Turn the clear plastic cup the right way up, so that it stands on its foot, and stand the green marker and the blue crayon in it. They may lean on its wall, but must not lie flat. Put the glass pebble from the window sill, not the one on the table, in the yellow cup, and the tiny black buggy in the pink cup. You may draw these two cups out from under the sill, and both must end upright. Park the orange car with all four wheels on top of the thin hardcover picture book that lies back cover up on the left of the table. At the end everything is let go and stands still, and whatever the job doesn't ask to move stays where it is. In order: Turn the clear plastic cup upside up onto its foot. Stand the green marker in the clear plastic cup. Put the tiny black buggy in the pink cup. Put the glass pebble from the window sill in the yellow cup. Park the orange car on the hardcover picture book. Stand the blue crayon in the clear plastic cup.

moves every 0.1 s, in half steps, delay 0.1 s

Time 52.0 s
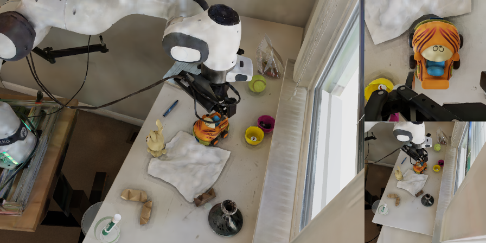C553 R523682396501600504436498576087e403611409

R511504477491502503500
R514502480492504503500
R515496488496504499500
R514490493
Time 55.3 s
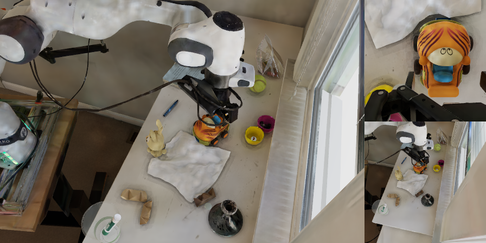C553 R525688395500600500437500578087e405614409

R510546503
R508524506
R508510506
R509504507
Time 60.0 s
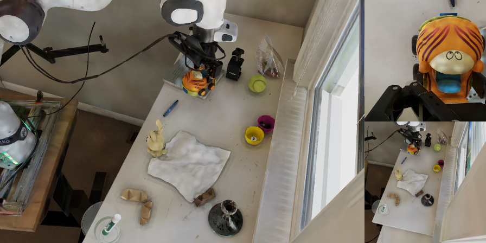C553 R516685440498600499438499579066e399609423

R473538584
R487550541
R496538508
R502524493
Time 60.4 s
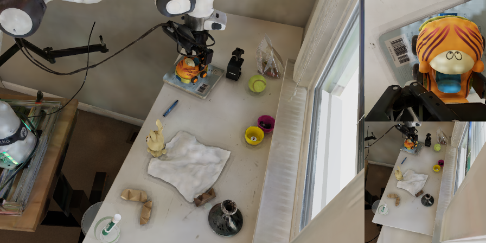C553 R511690456498600499438500579066e396608427

R504512492
R504504494
R501506497
R499510498
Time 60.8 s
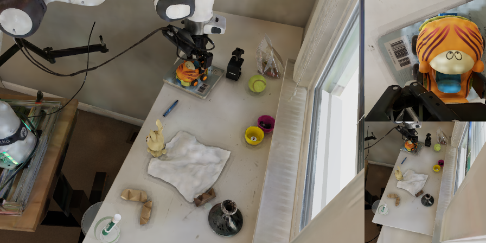C553 R512692455499600499439500579066e396608427

R497508499
R496504501
R496504501502500499522
R496504501502500499522
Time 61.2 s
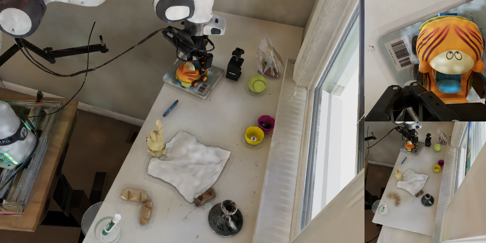C553 R512693455500600500439500579066e396608427

R496504501500500500522
R496504501501500502516
R496504501501500502507
R498502501
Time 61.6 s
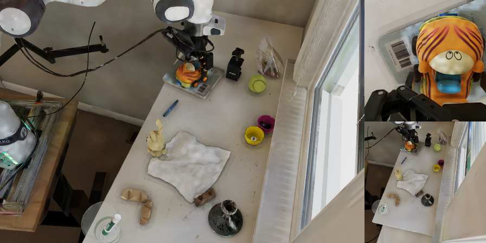C553 R512693454500600500439500579088e396608427

R499502503
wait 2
R499476503
R499452503
R482416474493492509483
R469388448483484517483
R447422398465470532460
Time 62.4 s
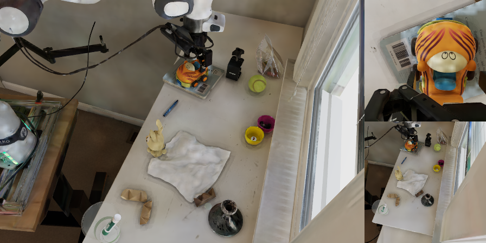C553 R510688453498600498438500578080e395607426

R434468358452458545465
R445536363452458545462
R462586382457460541472
R482594419466470531477
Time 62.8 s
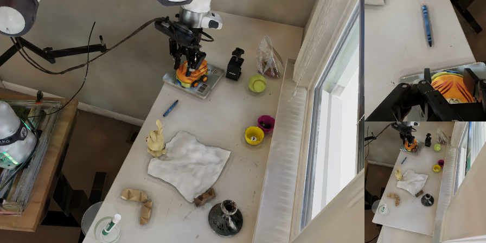C553 R499682435481595477425502566045e395607426

R487586441475476524486
R495550463485484516495
R501516478490490508500
R505496490495492504500
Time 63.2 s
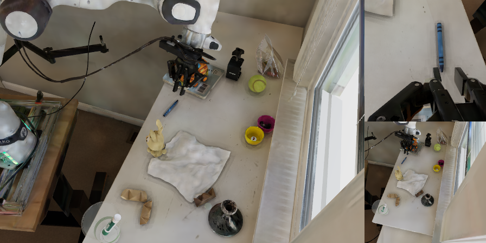C553 R496695427473589464419499559026e399611428

R506488492496494501500
R506488492496494501500
R506488492496496501500
R504490494
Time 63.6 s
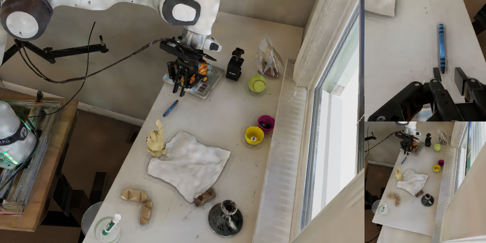C553 R496695427473589463418499557026e399611428

R503492497
R504496499
hold
hold
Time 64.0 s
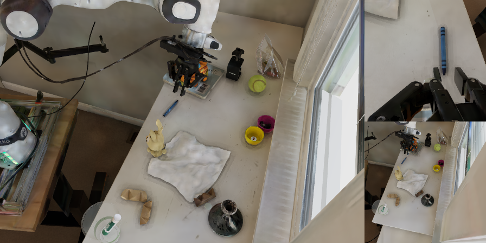C553 R496694426473588462417500556026e399611428

R503504501
R503506501
R503506501
R503504501
hold
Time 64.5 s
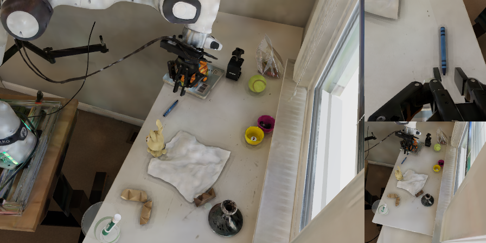C553 R496694426473588461417500556026e399612428

hold
hold
hold
hold
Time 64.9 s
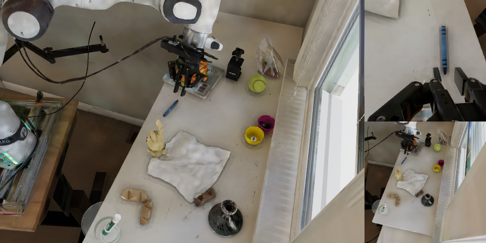C553 R497694426473588461417500556026e400612428

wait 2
R487514488
R474528475500498500500
R471544472
R472556474
R475540483
R480522490
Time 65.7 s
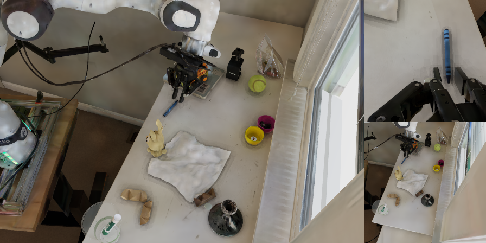C553 R495700423472587460417499556026e400612428

R484506497
R487498498504498494500
R487498500504498494500
R485500499
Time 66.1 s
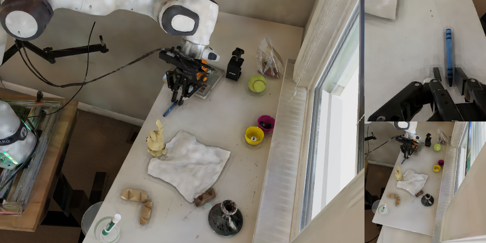C553 R495702422473588460417500556026e399611428

R482510498
R485520499
R489522500499502503474
R494520500499502503474
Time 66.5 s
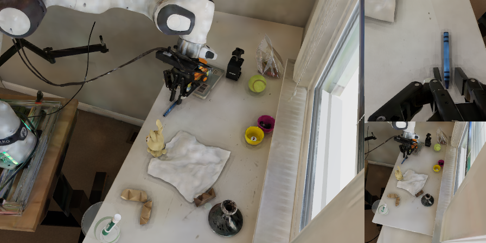C553 R493701422475589462417500555025e397608427

R498514501499502503476
R501512502498502501486
R503494501498502501495
R500482500
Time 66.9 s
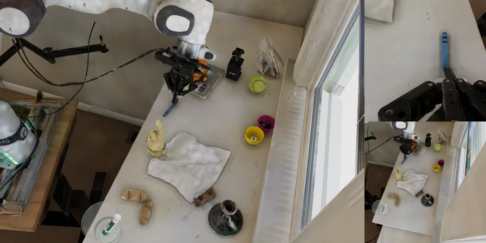C553 R493701422474589462416500555000e396608427

R500456500
R500430500
R500426500
R501432502
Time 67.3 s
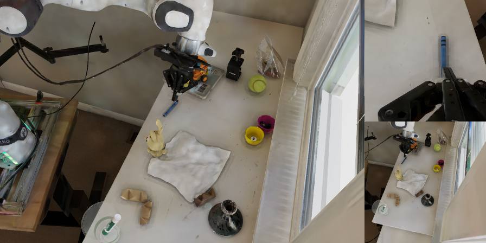C553 R493698422475589462417500555000e395607426

R503458501
R503480501498500505500
R502494499498500507500
R502498499498500507500
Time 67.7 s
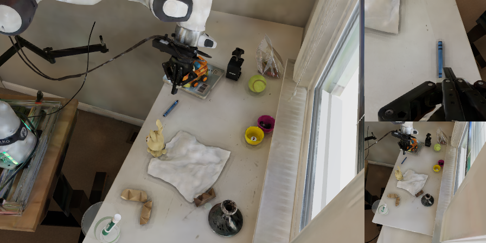C553 R492689422476589462417501556000e393605425

R504498499498498507500
R504498501498498505500
R507500502
R509502501
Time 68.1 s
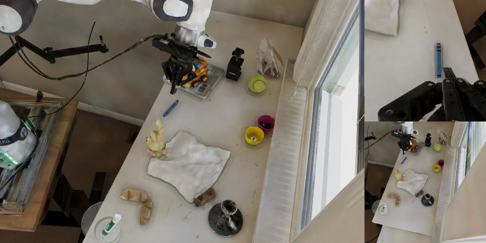C553 R492689422475589462417500556000e393605425

R509502501
R506502500
R504500499
hold
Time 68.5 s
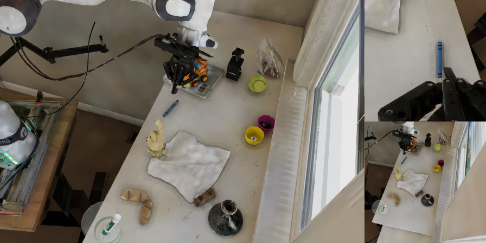C553 R493689422474588461417500555000e395607426

hold
hold
hold
hold
R496516495500502500526
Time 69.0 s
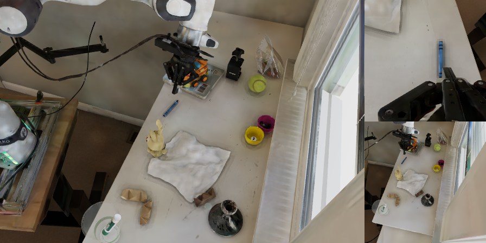C553 R493689422474588461417500555000e395607426

R496534495500502500526
R495556493500502500524
R496574495500504500515
R497574497501502497506
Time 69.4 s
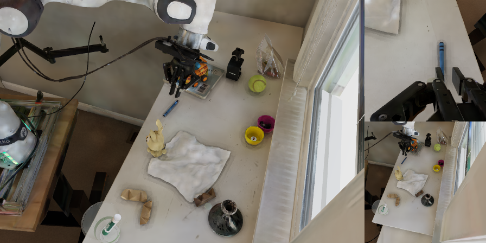C553 R493692421473588460417499556023e396608426

R498568501
R498546505502504495500
R498528505502504495500
R498516507502506495500
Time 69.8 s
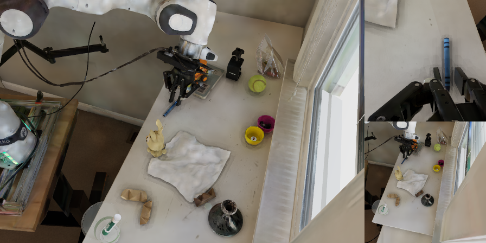C553 R493700420472587460416498555026e398609427

R498512507502506495500
R498516507502506495500
R498520507502504495500
R496520508502504495500
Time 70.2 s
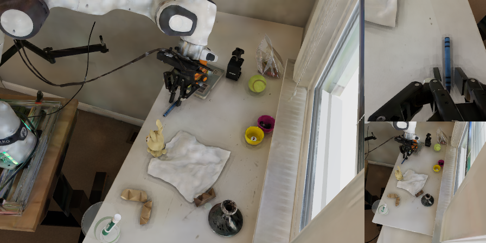C553 R493701420472587460417499555026e398609427

R496516508503504497500
R496514508
R496510508
R496510508503504497474
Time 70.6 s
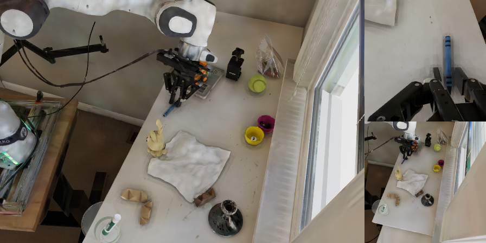C553 R493702420472587460417499555026e398609427

R496510508503504497474
R496510508503504497477
R496506506504502499486
R495504504502500499493
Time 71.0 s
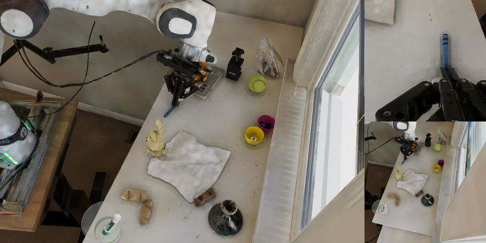C553 R493703420473588460417500556007e398609427

R495504504502500499493
R495486504502500499493
R495468504
R495444504
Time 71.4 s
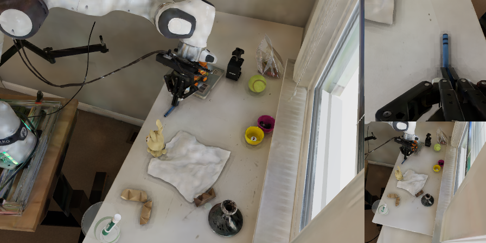C553 R493703421473588461418500557007e397609427

R496422499
R495418498
R497420497
R499442498
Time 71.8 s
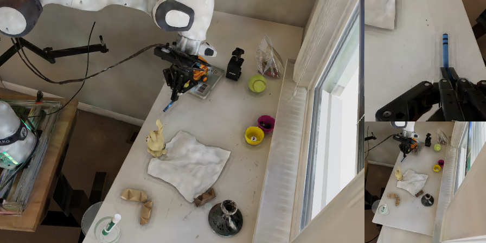C553 R492695421475589463418501557007e395607426

R501462497498498505493
R501478496496496506493
R501484496496496506493
R501484496496496506493
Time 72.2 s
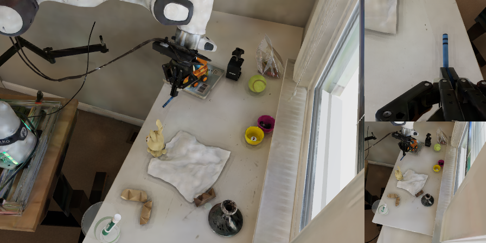C553 R492691422475590463418501558007e394605425

R502484495496496506493
R504484494496496506493
R507490495
R509496495
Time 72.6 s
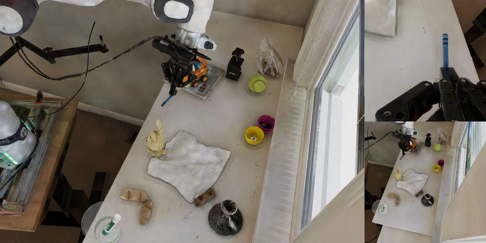C553 R491690422473589463418499557007e394606425

R509502495
R506502494
R502502495
hold
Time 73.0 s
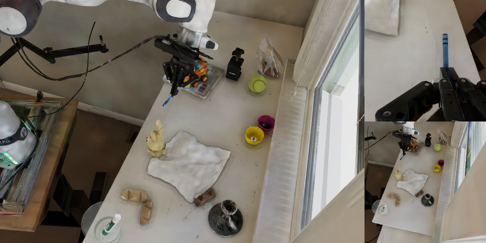C553 R492690421473588461417499556007e395607426

hold
hold
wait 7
R493482487503502497493
R488466472506504492493
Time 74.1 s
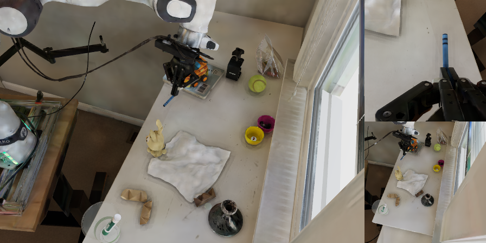C553 R493690421473588461417500556007e395607426

R476432445510508486493
R463406420514512480493
R452388394520516472493
R443380376524516466493
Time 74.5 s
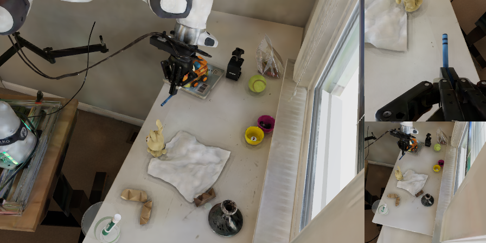C553 R491679413476590464420503561007e389601421

R434394362527518463493
R428412358528518460493
R426440357530520460493
R424464359531520457493
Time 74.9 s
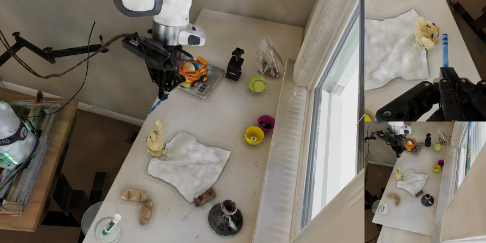C553 R484660389489596476429509569007e372590409

R427488360533520456493
R428504362533522454493
R431514361533522454493
R434518362532522453493
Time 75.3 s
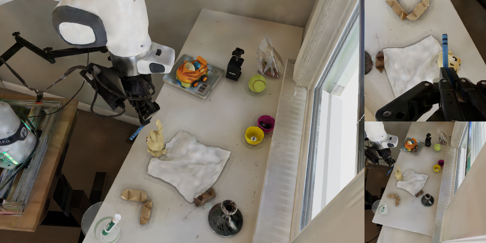C553 R474655363507599489440513579007e353586399

R436516362531522451493
R439514358531524451493
R443510357531524451493
R446508354529524451493
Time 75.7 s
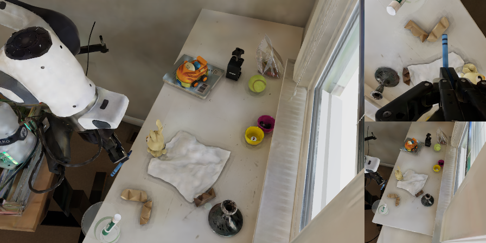C553 R463656337528596501454512588007e339586393

R454506366525522457493
R463506379522520460493
R479504410516516469493
R491502433511514477493
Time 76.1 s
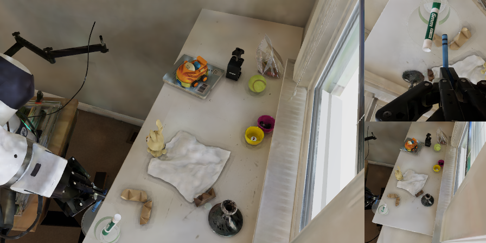C553 R454657316547587510466508594007e333587389

R506500464505508485493
R517498481501506491493
R520498491500504494493
R519498493
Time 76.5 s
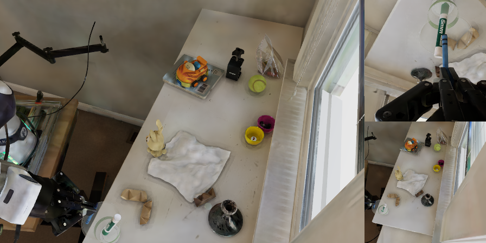C553 R451657310554584512469506595007e332588387

R516498492
R513498489
R511500490
R508502493
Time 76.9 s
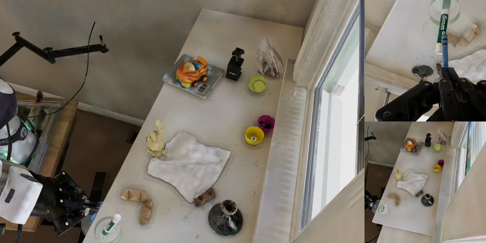C553 R453657310555583512470506595007e333588387

R504502494
hold
hold
hold
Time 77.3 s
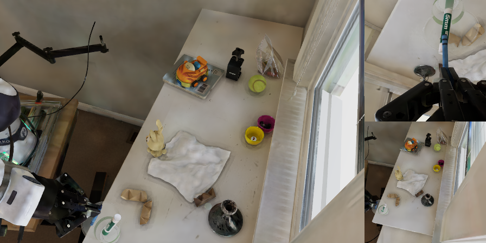C553 R453657309555583511471507596007e334588387

hold
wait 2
R499522503
R498546505
R498578505
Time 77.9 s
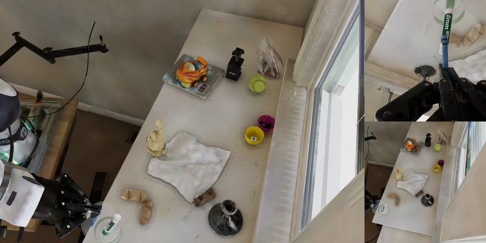C553 R453657309555582511471507595007e335587387

R496604508
R494612508
R494610508
R496592506
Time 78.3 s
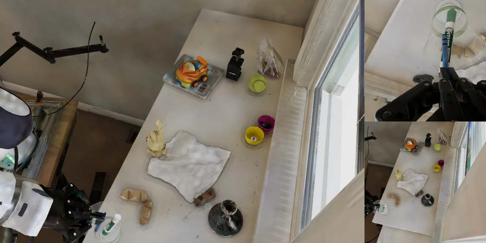C553 R453670309556582511471507595007e338587387

R498578505
R498552505
R498532505
R498518507
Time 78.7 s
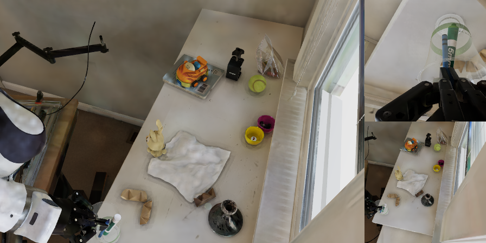C553 R453680309556582511471507595007e343587387

R498512507
R496510508
R496510508
R498506507500500500514
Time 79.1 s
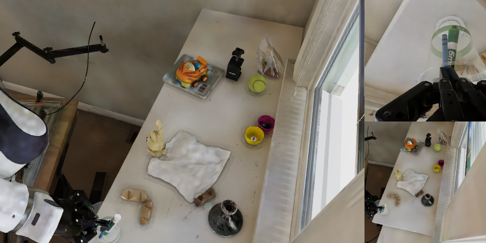C553 R453681309555583510471507595007e344587387

R500502506500500500507
R501498504500500500506
R501496504
R501496504
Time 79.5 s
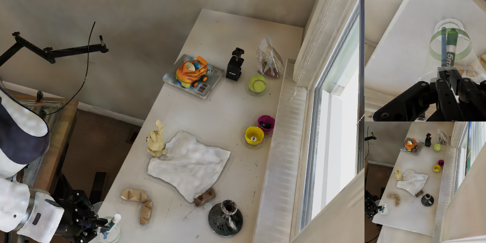C553 R453682309555583510471507596013e344587387

R501496502
R499498503
hold
hold
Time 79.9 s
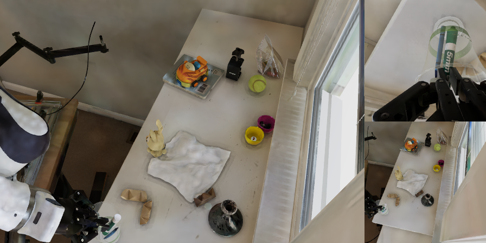C553 R453681310555583510471507595013e344587387

R496500499
R495502498
R497500497
R497500499
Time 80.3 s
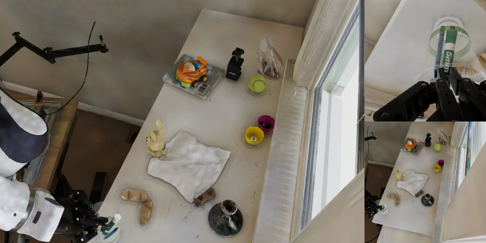C553 R453681310555583510471507595013e343587387

hold
hold
hold
R489482498
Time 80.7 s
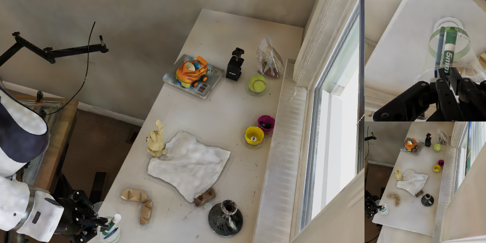C553 R453681309555583510471507596013e343587387

R475464496
R461430493501498497520
R449404495503498497520
R451392498505498496540
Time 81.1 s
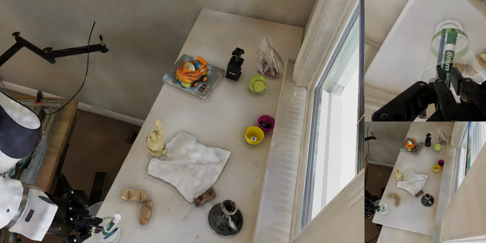C553 R450678308554584508472509596016e340587387

R456388501505498496540
R467404503505498496540
R476424504504498501540
R487456505505498502537
